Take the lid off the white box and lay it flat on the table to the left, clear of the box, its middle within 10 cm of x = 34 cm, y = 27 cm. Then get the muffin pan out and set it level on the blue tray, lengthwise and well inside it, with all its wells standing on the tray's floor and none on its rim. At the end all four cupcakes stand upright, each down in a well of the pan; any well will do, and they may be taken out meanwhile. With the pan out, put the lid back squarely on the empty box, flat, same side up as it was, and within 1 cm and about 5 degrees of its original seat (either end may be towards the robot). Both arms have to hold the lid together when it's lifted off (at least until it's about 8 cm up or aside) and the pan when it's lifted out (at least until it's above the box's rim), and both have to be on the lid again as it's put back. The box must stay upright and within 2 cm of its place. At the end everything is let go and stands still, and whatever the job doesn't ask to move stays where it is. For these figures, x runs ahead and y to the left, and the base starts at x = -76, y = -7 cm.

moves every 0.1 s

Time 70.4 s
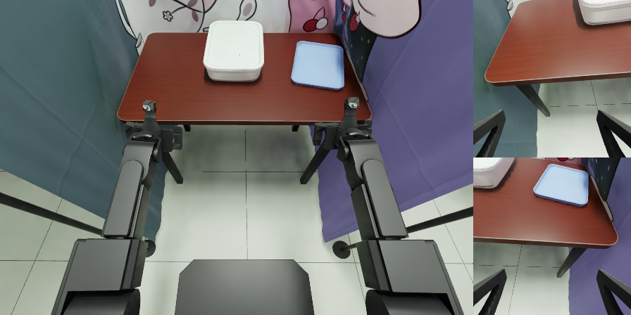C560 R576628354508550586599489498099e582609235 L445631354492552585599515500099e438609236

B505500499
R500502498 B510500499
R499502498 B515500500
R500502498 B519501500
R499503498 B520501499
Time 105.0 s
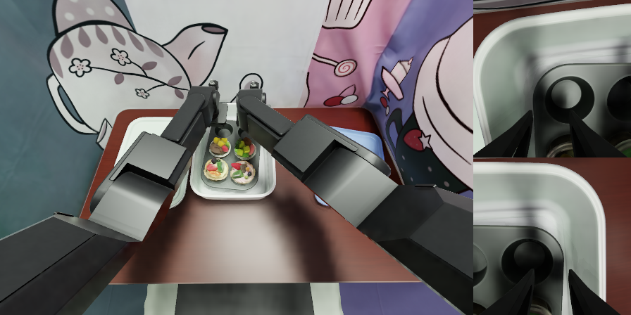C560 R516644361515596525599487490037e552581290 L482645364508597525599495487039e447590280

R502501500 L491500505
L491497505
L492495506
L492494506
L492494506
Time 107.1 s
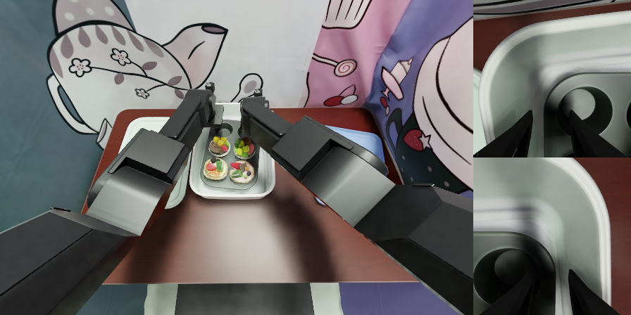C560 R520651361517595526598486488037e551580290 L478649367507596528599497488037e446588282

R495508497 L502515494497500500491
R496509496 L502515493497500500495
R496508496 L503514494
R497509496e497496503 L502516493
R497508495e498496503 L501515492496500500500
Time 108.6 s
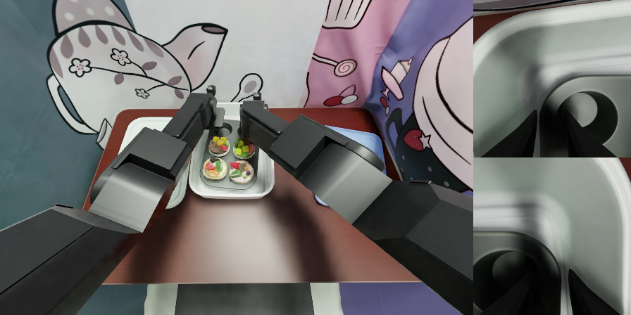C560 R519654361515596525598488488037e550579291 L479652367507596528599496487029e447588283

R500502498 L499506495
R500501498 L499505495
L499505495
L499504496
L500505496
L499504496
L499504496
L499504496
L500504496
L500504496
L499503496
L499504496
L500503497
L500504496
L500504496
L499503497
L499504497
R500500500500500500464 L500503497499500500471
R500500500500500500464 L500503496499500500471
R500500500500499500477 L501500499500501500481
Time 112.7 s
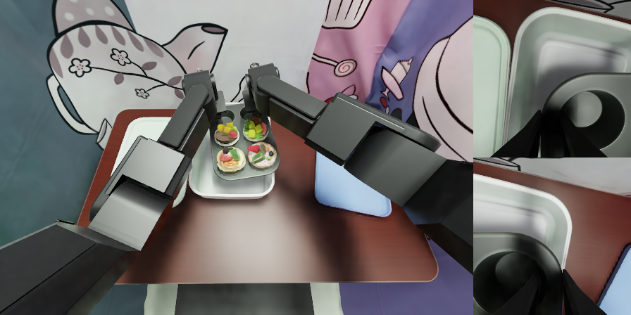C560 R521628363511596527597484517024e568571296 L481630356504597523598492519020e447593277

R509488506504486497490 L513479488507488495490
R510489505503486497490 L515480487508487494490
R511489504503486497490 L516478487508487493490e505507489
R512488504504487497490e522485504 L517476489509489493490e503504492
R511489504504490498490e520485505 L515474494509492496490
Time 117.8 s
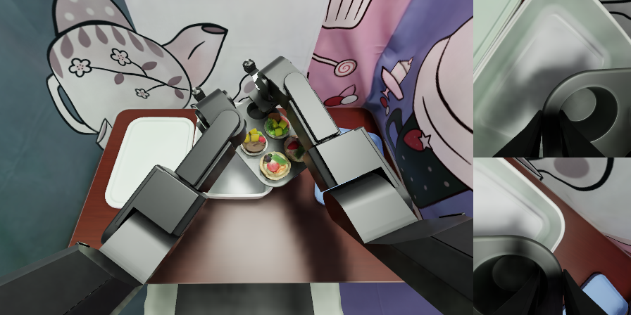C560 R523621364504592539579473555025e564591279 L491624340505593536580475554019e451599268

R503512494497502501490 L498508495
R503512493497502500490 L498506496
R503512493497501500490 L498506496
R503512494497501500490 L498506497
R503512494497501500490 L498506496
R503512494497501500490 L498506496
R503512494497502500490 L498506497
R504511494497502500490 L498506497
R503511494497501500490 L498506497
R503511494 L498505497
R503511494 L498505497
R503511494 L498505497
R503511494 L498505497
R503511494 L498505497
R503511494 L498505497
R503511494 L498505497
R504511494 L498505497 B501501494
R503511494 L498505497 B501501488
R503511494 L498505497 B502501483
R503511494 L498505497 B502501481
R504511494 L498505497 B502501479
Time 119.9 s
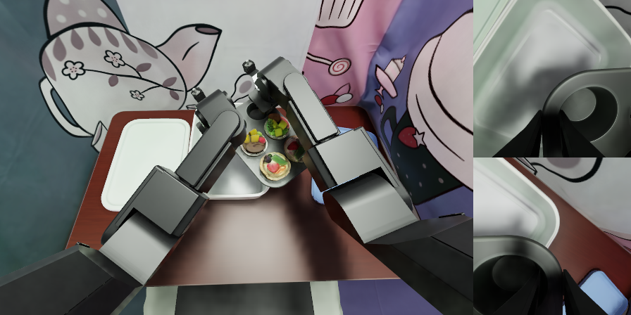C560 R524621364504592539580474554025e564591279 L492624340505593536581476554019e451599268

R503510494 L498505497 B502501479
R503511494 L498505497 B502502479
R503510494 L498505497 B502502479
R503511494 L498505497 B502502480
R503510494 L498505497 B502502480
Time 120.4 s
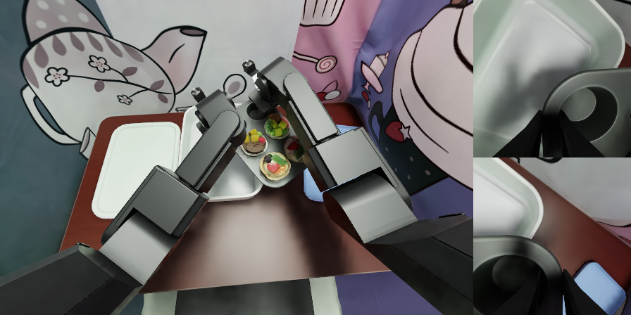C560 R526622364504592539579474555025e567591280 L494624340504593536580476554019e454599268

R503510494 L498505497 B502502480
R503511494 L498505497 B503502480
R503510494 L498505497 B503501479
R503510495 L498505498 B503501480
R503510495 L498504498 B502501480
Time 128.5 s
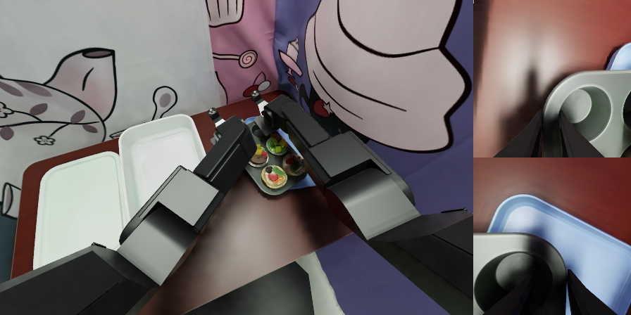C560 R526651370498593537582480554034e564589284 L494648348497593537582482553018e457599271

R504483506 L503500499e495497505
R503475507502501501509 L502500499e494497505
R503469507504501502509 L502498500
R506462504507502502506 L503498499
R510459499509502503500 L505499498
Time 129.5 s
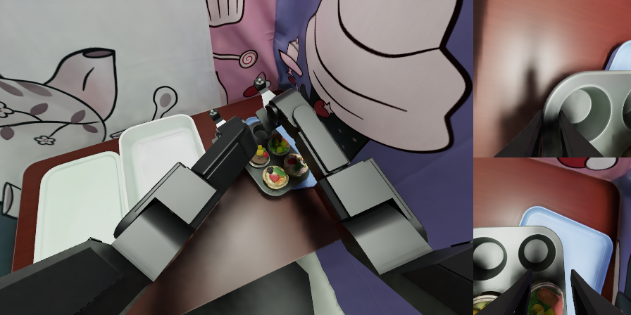C560 R525630361494586551586479546042e569598269 L495648348498593536582481553017e455598273

R515493467508507505500 L498499502
R515497464507507505500 L498499501
R519501463506508505500 L500499504500502500490
R521499465506509505500 L503499507500504501490
R521497467506508504500 L505500508500504501490
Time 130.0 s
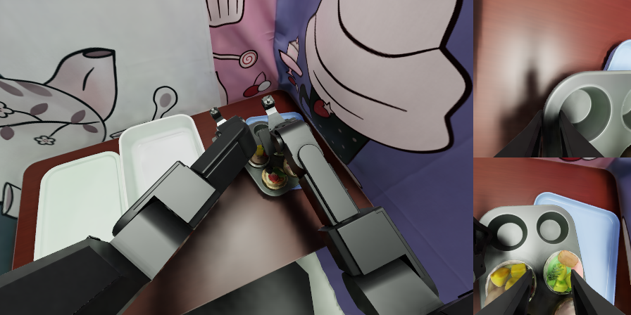C560 R524630344491579560592484535042e571606249 L495648349499593537584481551017e455597274

R520498465506508504500 L507500509500505501490
R521498464507509504500 L509501509499506501490e500489516
R521499467506508504500 L509501508499505501490e500489516
R519500469504507504500 L507501510499506502490
R520498471505507503500 L508503511499507502490
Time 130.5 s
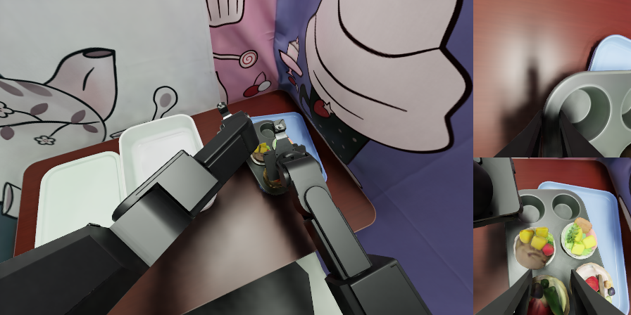C560 R526630328490572569596490525042e571610230 L499648353502593537589482542017e455593280

R519498477505506502500 L510502512499508502490
R517501480502505501500 L511503510499507502490
R516499492501504499500 L512505509499507502490
R515497498501503499500 L515505509498508501490
R515499500 L516506507498507500490
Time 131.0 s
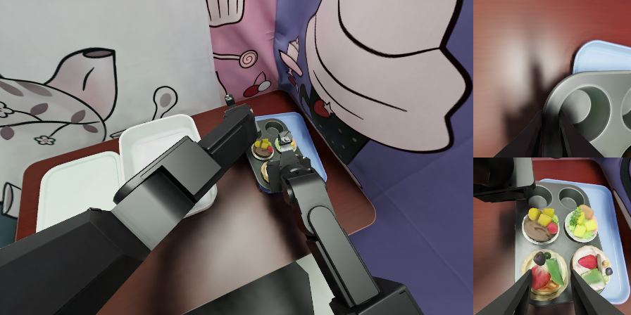C560 R527630322490570571597492521042e571610222 L503649360506593536594483529017e456589286

R515500500 L516507505498507500490
R515500500 L517507503498507500490e509488512
R515500500 L517508502498506499490e509488512
R511501499 L516509502498507500490
R508502498 L515509503498506499490
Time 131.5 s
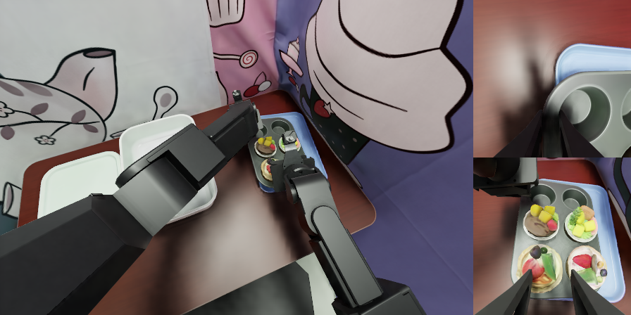C560 R530630322492569572598491519042e572610221 L508650364511593535597481518017e458584291

R504501499 L515511501498506499490
L515511500498505499490
L513509497498503499490
L511510495
L510510495498501498490
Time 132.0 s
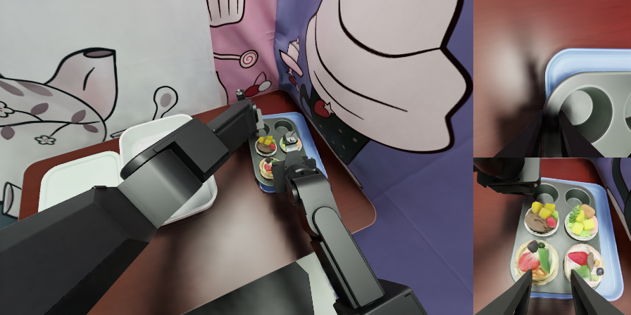C560 R531630322492569572598491519042e572609221 L510652367515592535597480512018e461581293

L509511494498501497490
L508511494498500497490
L507512494498500497490
L506513492498499498490
L504513490497499499490e504498502
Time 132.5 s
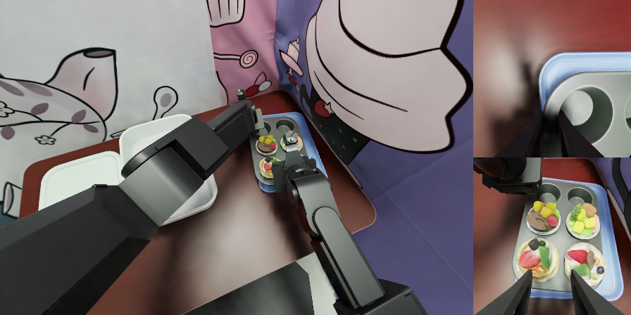C560 R531630322492569572598491519042e572609221 L511653369519591537597476509018e461581293

L504512489496499499490e503498501
L500512490497501502490
L499512490497499501490
L499512490497499501490
L498512491497499501490
L498512491497499501490
L498512491497499501490
L498511491497499501490
L498511491497499501490
L498511491497499501490
L498511491497499501490
L498511491497499501490
L499510491
L499509490498498501490
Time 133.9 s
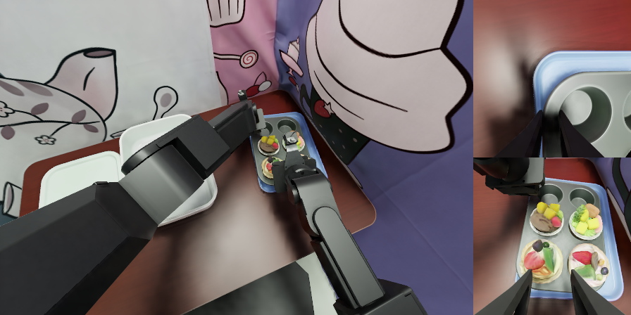C560 R531630322492569572598491519042e572609221 L513653368520591536596475510017e461580294

L500508490
L501507490499498500490
L503505490
L504504491500499499490
L503505492
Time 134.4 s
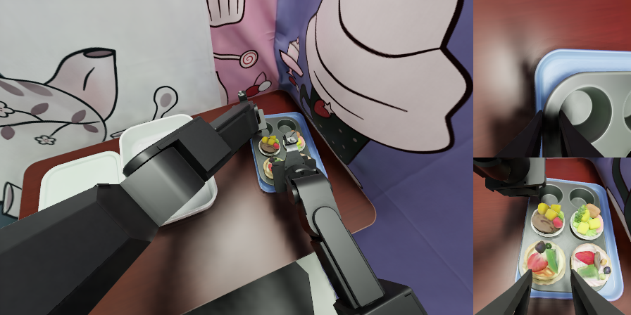C560 R531630322492569572598491519042e572609221 L513653368518591537596475513017e462580294

L503505492
L503505492
L502505493
L502506492
L502505493
L502505493
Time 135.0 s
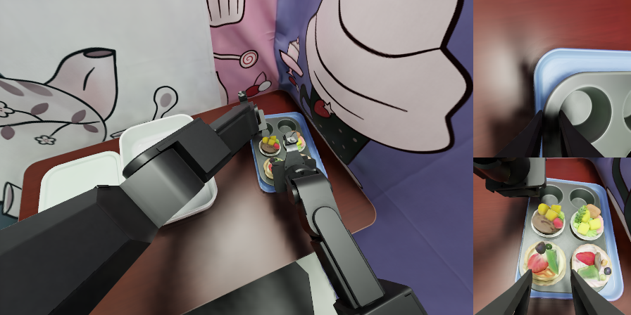C560 R531630322492569572598491519042e572609221 L513653367518591538596475513017e462581293

L502505493
L502505493
L502504494
L501504495
L500504496
L501504495
L500504495
L501504496
L500504496
L500504496
L500504496
L500504496
L500504496
L500504496
R501504498 L499503498499500500516
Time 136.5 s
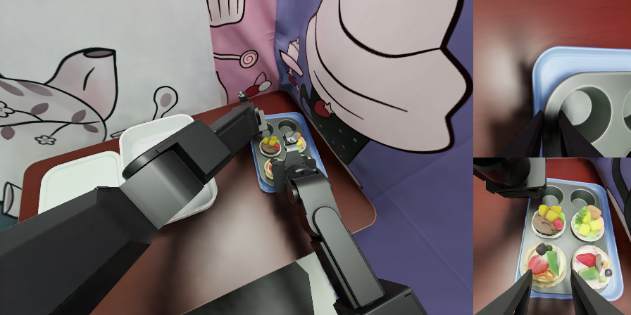C560 R531630322492569572598491519042e572609221 L513653367519590538596475512018e461581293

R502508496499500501500 L499502500500500500516
R502509495 L498502500500500500514
R502508495 L496498504
R501507495 L494494507
R500507495 L492490511
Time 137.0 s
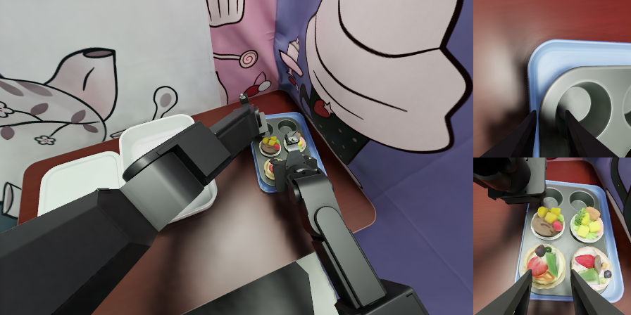C560 R531630322491568572598492519042e573609220 L514654365520591537596474511031e461582292

R501507495 L491483512
R500507495 L490476514
R501507496 L491466517504499501511
R500504498 L495458518505500500511
L501448517506501499507
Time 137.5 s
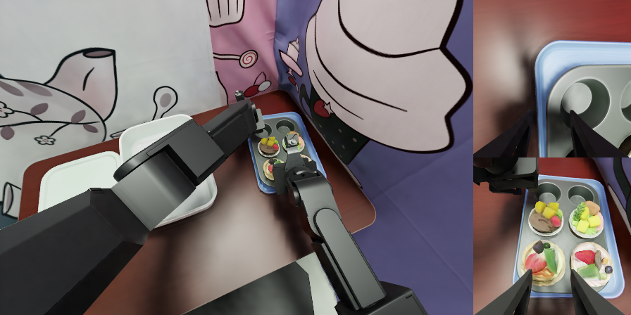C560 R531631321492570571598492519042e573609220 L510650364518593533596476515040e458582292

L504441516507501499500
L506441517507502499500
L495447511508501500500e478488509
L481450507510499501500
L476453506510499501500
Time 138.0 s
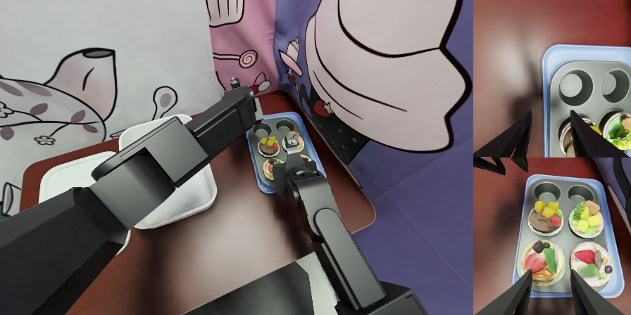C560 R531631321492570571598492519042e573609220 L505634361515592535596478517041e448582292

L475464500509499502500
L477477492508500502500
L473485487507500502500
L482486496506500501500
R494497501 L483482498507499501500
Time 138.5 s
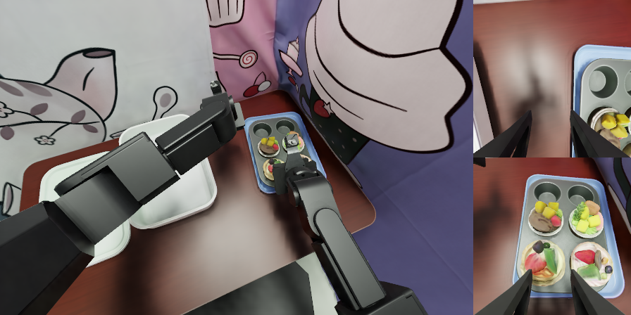C560 R531632321492570571598492519042e572609220 L492632354509591541596482519041e434584287

R488493503499499501500 L480479496507498501500
R482490505 L470482490507499502500
R484488507 L478486497506499502500
R475484509501497502500 L482485497506499501500
R467479512500496502500 L480482495507499501500
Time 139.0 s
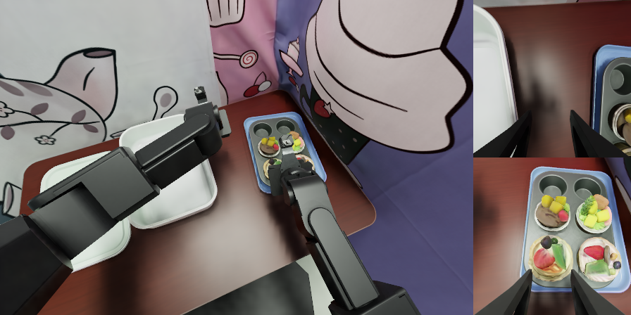C560 R527632320492574567598493519042e569610221 L481631348504589545596484522041e425585281

R458471518502495503500 L470483489507499502500
R469476515503496503500 L477486496506499502500
R472479513502496502500 L482484498506499501500
R469479512500496502500e489499530 L480481496507498501500
R458471518501495503500e484498539 L470483491508498502500
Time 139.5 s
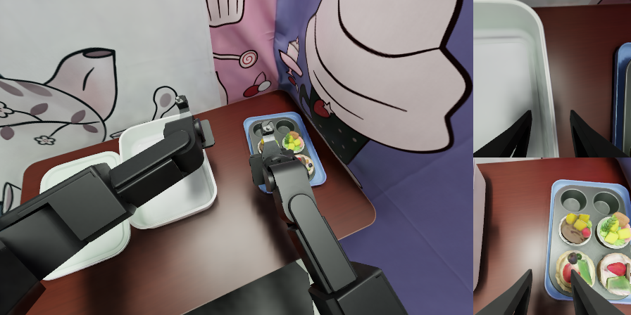C560 R515625324487575565597497524042e562611229 L469630340499587549596488525041e415586273

R467474516502495502500 L477486497506499502500e484500485
R469478513501496503500 L479484497506498501500e486500485
R466480510500496502500 L478482496507497501500
R458473515501495503500e482494538 L469483491507498502500
R468475514502496503500e493494536 L477484498506499502500
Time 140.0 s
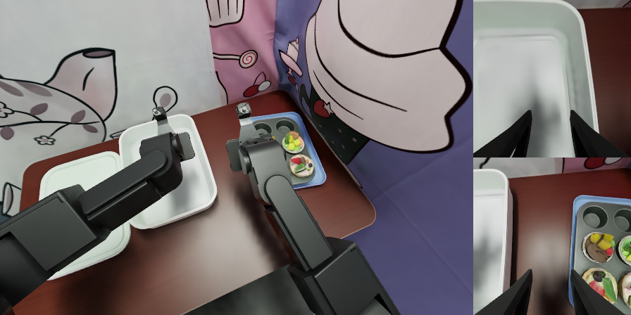C560 R501617328480576562596501528042e555610241 L455631332492585552596492528041e406587262

R471477513502495501500 L479484498506498501500
R470480511500496501500 L478483497507498501500
R460475513500495502500 L467485490507497502500
R469476511502496503500e491490534 L477485497506498502500e487497482
R476479510502497502500e498489533 L480485498505499501500e489498482
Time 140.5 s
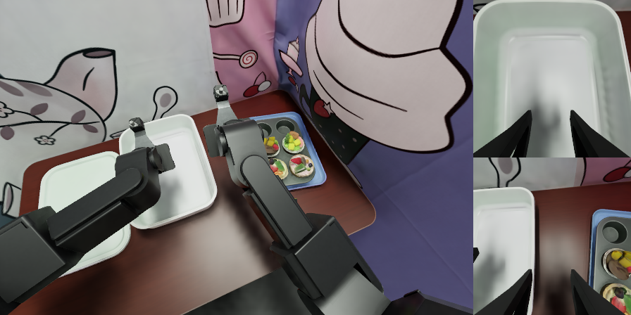C560 R489611332475576560595507531042e549607251 L444631326486583554595495531041e399586253

R481484509501496499500 L477486498506498500500
R478483511501497499500 L468489491506497501500
R479483507502497501500e496489526 L477489497505498501500
R480483505502497501500e500489526 L480488499505499501500
R488486506503496499500 L479487500507500500500
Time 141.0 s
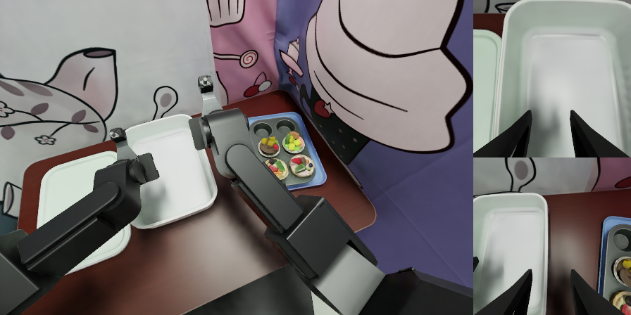C560 R481606334473577558594507535042e548603261 L433631319484581557594495533041e393584240

R493490508502498499500 L470490493505498501500
R493492505 L476490497504498502500
R493491504e507490521 L486487504505500501500
R493490504e510489523 L488487505506500500500
R497490506504497498500 L485488503505499500500
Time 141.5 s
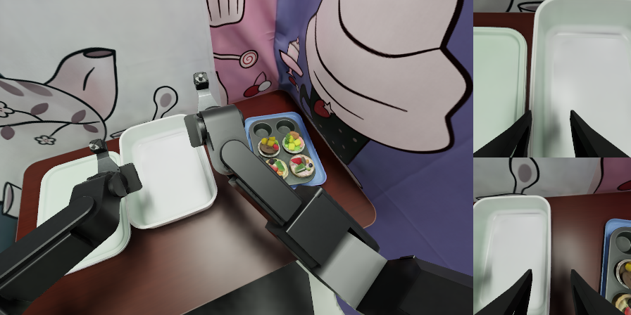C560 R480605334472577557593508535042e550601267 L423633313481579558594496535041e389581231

R500494504502499499500 L488489504504499500500
R498495502 L491486508505500500500
R498495502e509491517 L494487508505500500500
R499494503e511490519 L493487507504500501500
R502494505503498498500 L494487508504500500500
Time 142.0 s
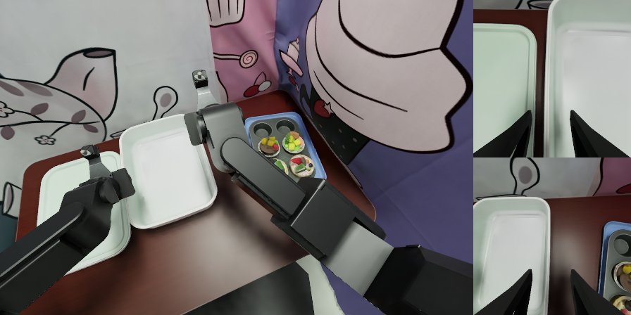C560 R480604335472577558593506536042e553599271 L419634311481579558593497536041e387580227

R500498501 L493486509505500500500
L493487509505500500500
R499500498e505495509 L497488509504500500500
R499500498e505495508 L498487511504500500500
R500498501 L499486512504500500500
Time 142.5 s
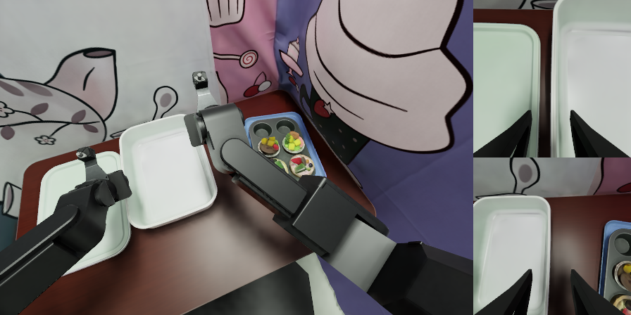C560 R479605335472577557593507536042e554598272 L418634310481579558593496536041e386579225

R501497503 L499486512504500500500
R500498501 L499486512504500500500
R500498501 L499486513504500500500
L500487512504500500500
L500489510503500500500
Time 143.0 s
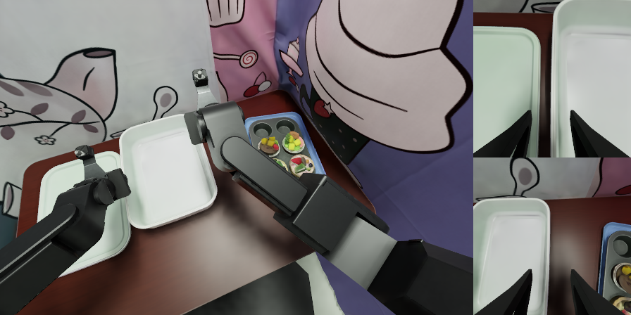C560 R479604335472577558593507536042e554598273 L417633311480578559593496536041e386578225

L500492508
L500495505
L500498502
hold
hold
Le508509491
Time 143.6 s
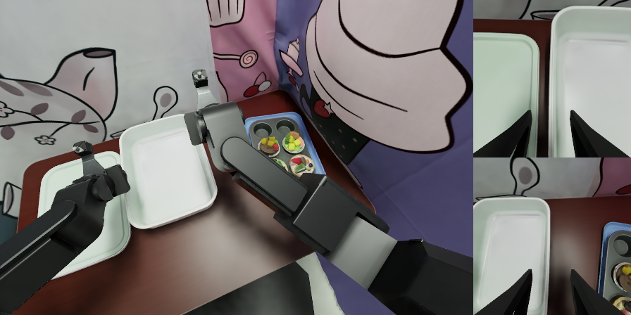C560 R479605335472577558593507537042e554598273 L417630313480577561594496535041e387579226

Le516518482
L502505496e525525475
L506515488497499498500e528527472
L499511492e530525473
L492503498e531524476
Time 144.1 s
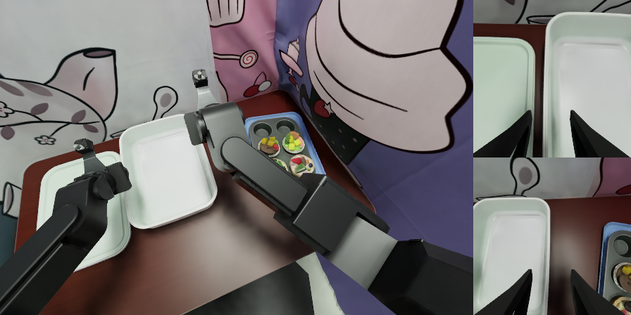C560 R479605335472577558593507537042e554598273 L418629314482576563594494535041e395587218

L494503497e535525476
L498505494e538525476
L497505494e541525477
L497502496e542523481
L497501496e543522483
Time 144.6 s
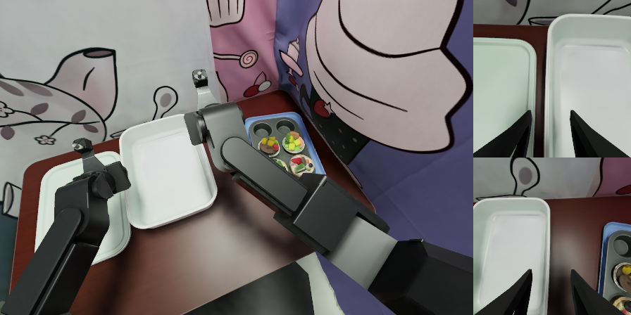C560 R479605335472577558593507537042e554598273 L418629315481575563593494535041e409596211

L497502495e545521485
L497503495e547520487
L497503496e548519491
L499503497e549518494
L499501498e549516498
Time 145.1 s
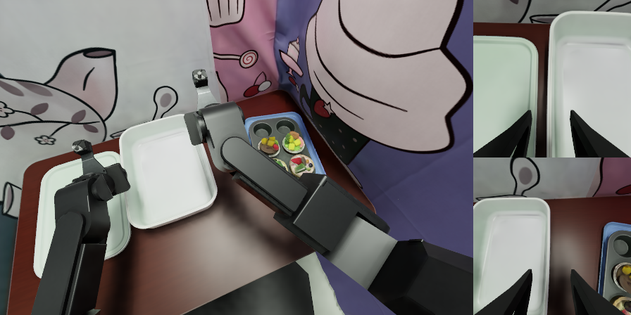C560 R479605335472577558593507537042e554598273 L417631313481576562593495536041e425603207

Le550515501
L499498501e550514506
L499497503
hold
L501502498
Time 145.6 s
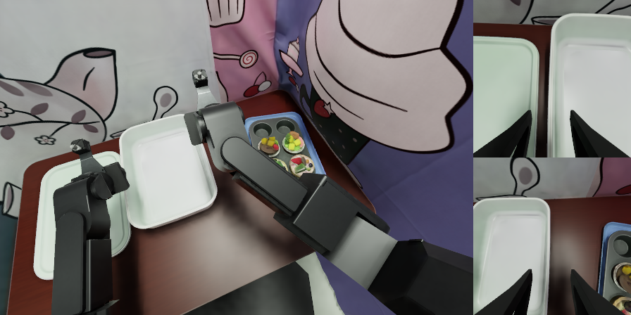C560 R479605335472577558593507537042e554598273 L417630314480576562593494537041e436607208

L501502498
L502501499
hold
hold
hold
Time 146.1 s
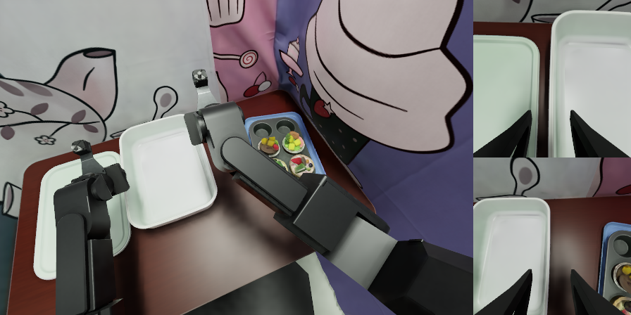C560 R479605335472577558593507537042e554598273 L417630313480576562593495536041e439608208

hold
hold
hold
L491502497
L481505494
L469508489
